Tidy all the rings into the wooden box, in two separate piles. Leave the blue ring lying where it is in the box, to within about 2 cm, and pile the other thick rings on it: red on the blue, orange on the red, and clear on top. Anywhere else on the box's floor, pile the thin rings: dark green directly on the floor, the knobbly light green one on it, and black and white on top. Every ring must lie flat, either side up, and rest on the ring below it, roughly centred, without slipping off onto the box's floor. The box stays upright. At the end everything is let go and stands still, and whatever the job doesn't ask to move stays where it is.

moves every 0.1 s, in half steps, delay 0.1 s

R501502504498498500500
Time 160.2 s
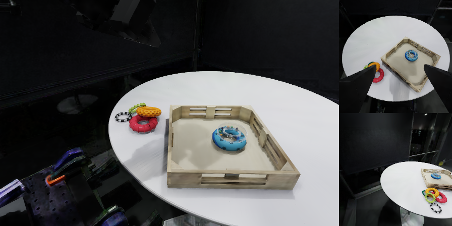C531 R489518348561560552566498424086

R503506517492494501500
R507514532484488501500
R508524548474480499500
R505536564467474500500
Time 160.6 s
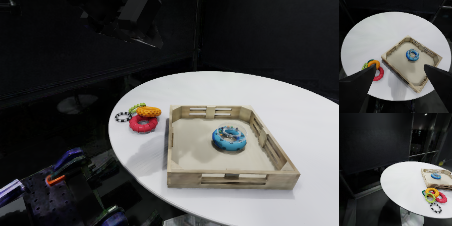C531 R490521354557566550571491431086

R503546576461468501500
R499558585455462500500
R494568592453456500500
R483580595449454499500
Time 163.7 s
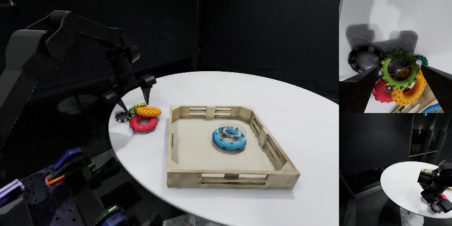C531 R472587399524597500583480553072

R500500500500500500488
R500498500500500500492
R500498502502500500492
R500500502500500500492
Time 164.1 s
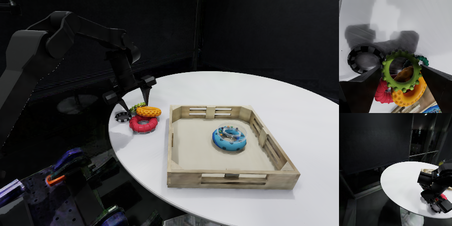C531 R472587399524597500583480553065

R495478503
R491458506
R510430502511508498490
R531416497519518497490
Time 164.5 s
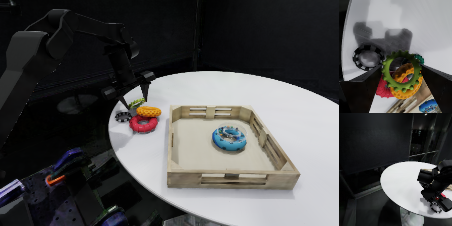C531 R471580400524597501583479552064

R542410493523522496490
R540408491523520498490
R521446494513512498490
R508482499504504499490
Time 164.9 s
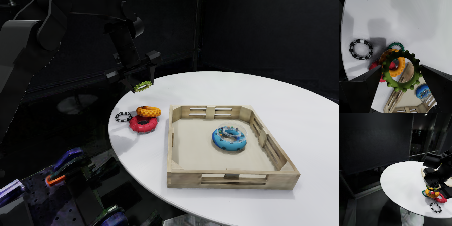C531 R480563399527595512588470536064

hold
hold
hold
hold
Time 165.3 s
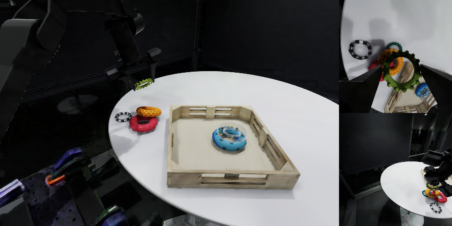C531 R479564399528595511588470537064

hold
R511502498504506501490
R542506491514524502490
R587514481524546504490
R626520466535566506490
R653520448543578508490
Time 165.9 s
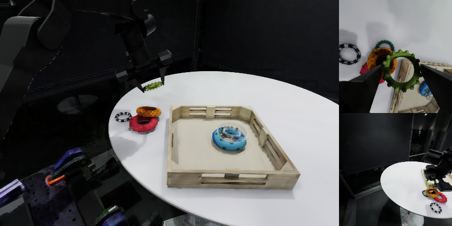C531 R494566395530594517595469506064

R672518425550586507490
R673516407552590505490
R661512393552586503490
R642508385548578503490
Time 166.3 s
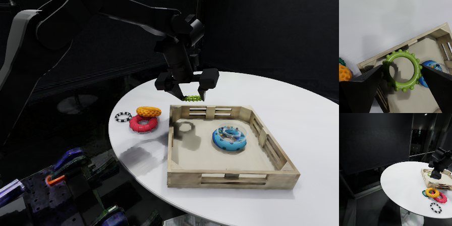C531 R524570380540588526583478448064

R617506391544566502490
R585502413535550500490
R548502446520530500490
R518500479508512499490
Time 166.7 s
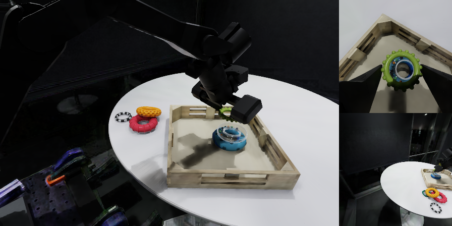C531 R546571359553580529550498414064

hold
hold
hold
hold
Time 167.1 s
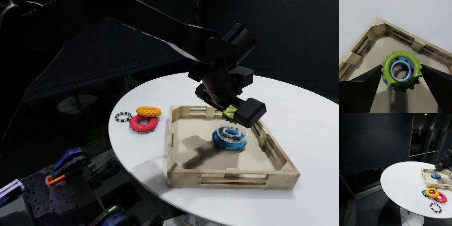C531 R546571359553580529550498413064

hold
R501512496
R501524496
R500530498
R502530498500500502490
R502524498
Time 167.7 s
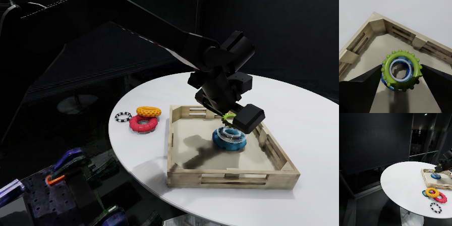C531 R546575359553580529550498413064

R500518500
R498508500500500500520
R498504500500500500520
R498502500500500500514
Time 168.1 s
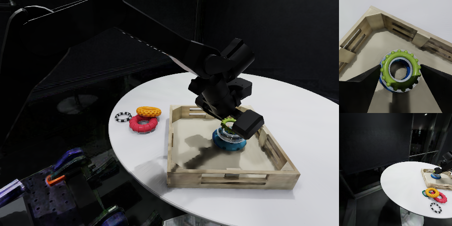C531 R546578358553580529550499413077

hold
hold
hold
hold
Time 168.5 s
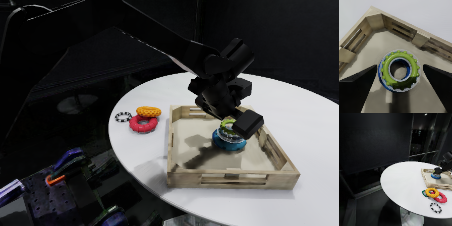C531 R546578358553580529550499413083

hold
R495482495
R489458494
R466444518493492503486
R448446543488486508486
R435446559486482510482
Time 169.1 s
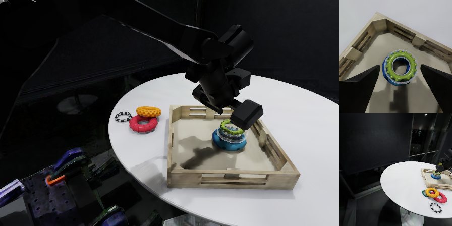C531 R542571360550582529552498415068

R439444556486484508492
R440446552484484507479
R438448554484484509492
R462468532491490506492
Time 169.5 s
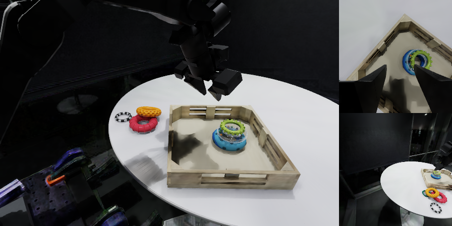C531 R530559372542587526562493422041

R488490510498496502507
R504502499
hold
hold
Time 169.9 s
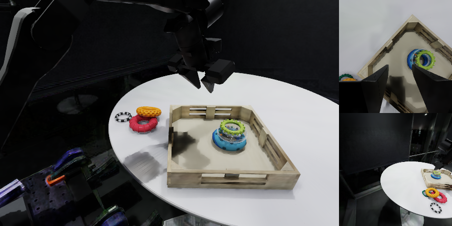C531 R526557375540588525565492424042

hold
hold
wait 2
R479512517495494503500
R421544553482480507500
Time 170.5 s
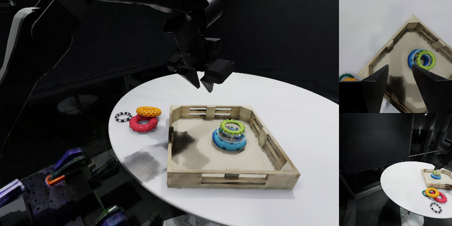C531 R526557375539589525566492425042

R352578587465464512500
R300600598453450512500
R285596577450446509500
R313576548457452502500
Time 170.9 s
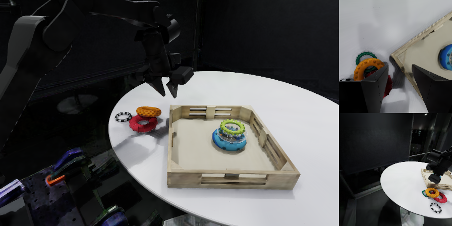C531 R490574393527596509586480454042

R378548521471468501500
R452520506488488500500
R494506499
hold
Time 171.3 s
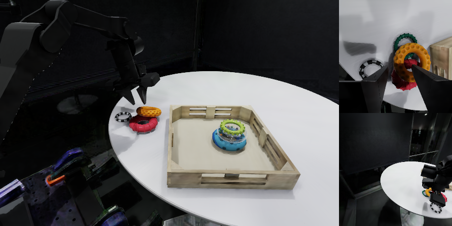C531 R474579395525597500592476469042

hold
hold
hold
R497506504503500507500
R497514506505502515500
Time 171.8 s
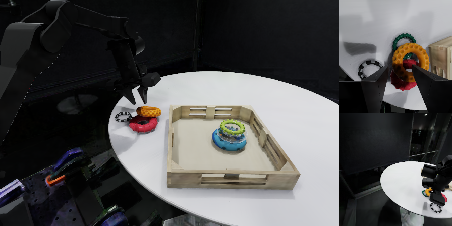C531 R475580395525597500592476468042

R499522504504502511500
R506526501
R508530499
R504520499
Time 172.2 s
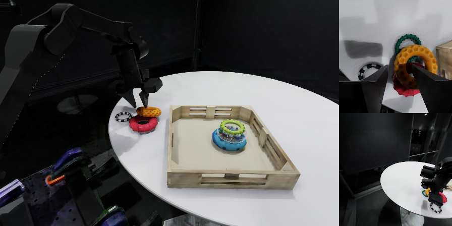C531 R475585396520598502593482467042

R502510498500500502489
R502508498498500500489
R500506500500500500477
R500502500500500500481
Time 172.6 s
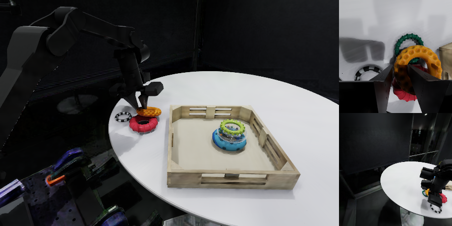C531 R475586396520598502593482467024

R502500498500500500489
hold
hold
hold
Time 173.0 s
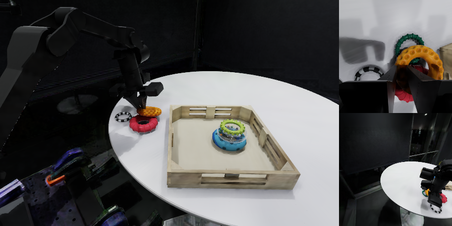C531 R475587396520598502593482467013

R502478500500500500505
R499456504
R491438541513494494500
R478434577526488488500
R481460560520490491500
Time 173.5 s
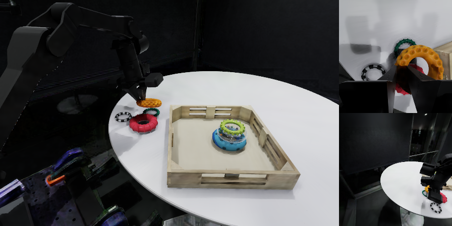C531 R475578401522597508593482468013

R495486519507498497500
R505502497
hold
hold
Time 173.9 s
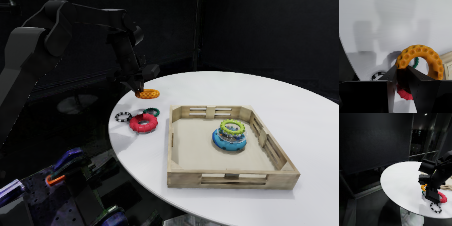C531 R474574406524596514593481469013

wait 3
R496508513502500500500
R481520547513502496500
R467530583526508492500
R453536601532510493500
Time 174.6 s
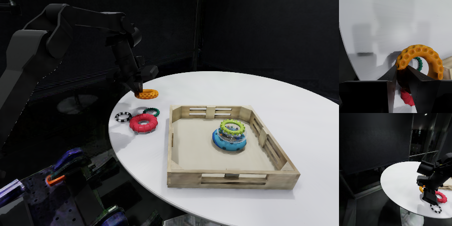C531 R471577412526595519593481467013

R453532593531508495500
R464520563523506498500
R485508528510504500500
R499500506
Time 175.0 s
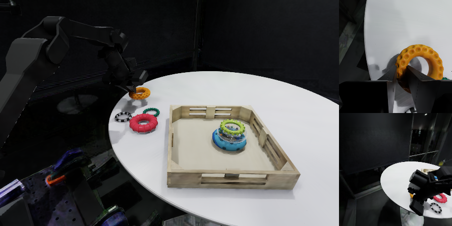C531 R463583428530589534590485459013

hold
hold
hold
hold
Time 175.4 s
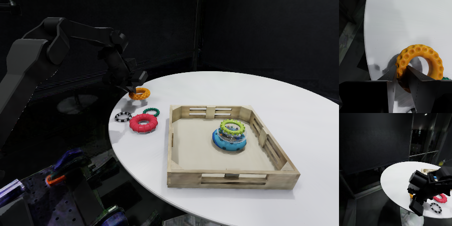C531 R463583428531589534590485459013

R501512504
R505524505
R507528507
R505528507
R503520505
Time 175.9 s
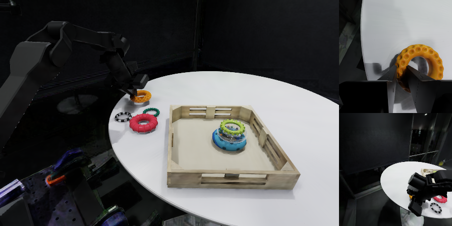C531 R464588429531589534590485459013

R502514502
R502512500
R500508500500498500522
R500502500500498500522
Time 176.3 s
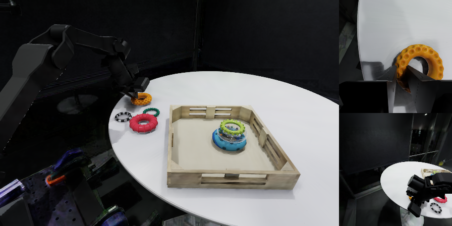C531 R464591429531589534590485459022

R500502500500498500513
hold
hold
hold
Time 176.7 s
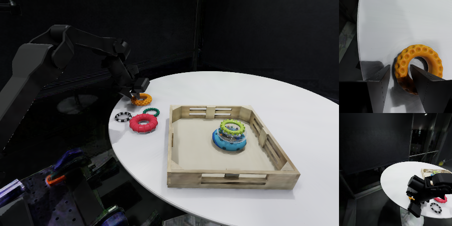C531 R464591429530589534590485460035

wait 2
R497478495
R495458491
R495422493504500499540
R499396496511502498540
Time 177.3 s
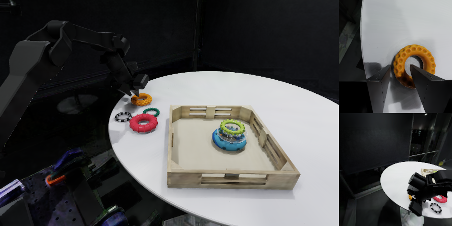C531 R464585428530589535590485460042

R500430500509500497536
R500476502502500498515
hold
hold
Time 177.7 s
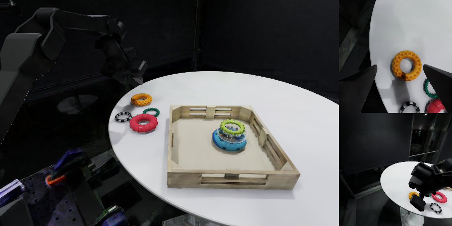C531 R464574428532587538590485459083

hold
hold
R532514469495510507500
R594546395483530525500
R634570327476548542500
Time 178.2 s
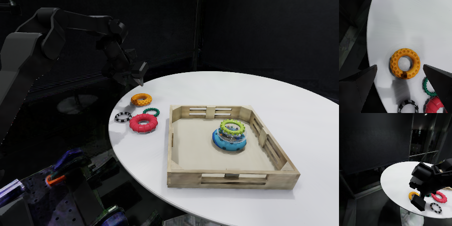C531 R468576424530589534589487455083

R606560340479544539500
R542528422491522519500
R500504488
R493498503
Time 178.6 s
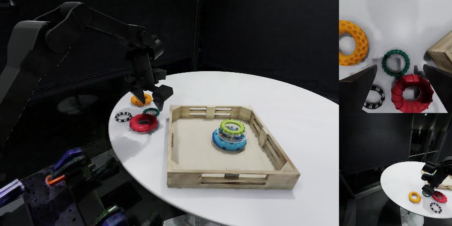C531 R484584399518597518577497436083

hold
hold
hold
hold
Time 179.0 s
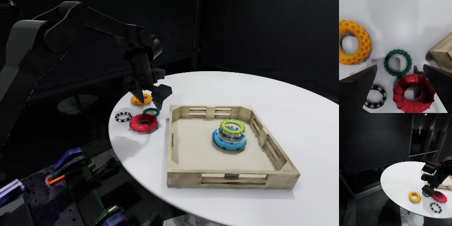C531 R484584400518597518577497436083

hold
R500512502
R497524504
R498530502
R498534502
R500532502
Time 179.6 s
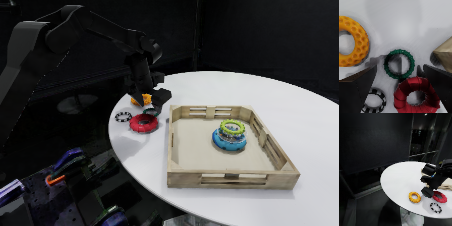C531 R483589400518597518577498436083

R498520502
R498510500498500500490
R500508500500500500490
R500506502500500500472
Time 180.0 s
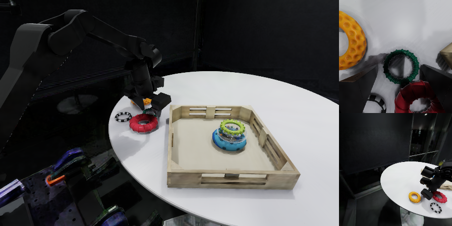C531 R483592400518597518577498437067

R500504498500500502483
R500504500500500500487
R502504498500500500491
R502504498498500500491
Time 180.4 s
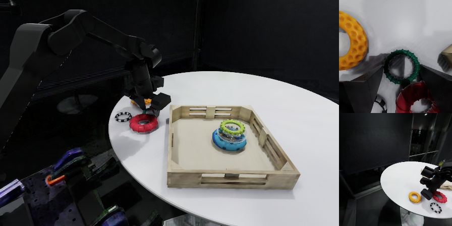C531 R483592401518597519577498437061

R501504496498500500491
R498480498
R500456498
R527432474500510500490
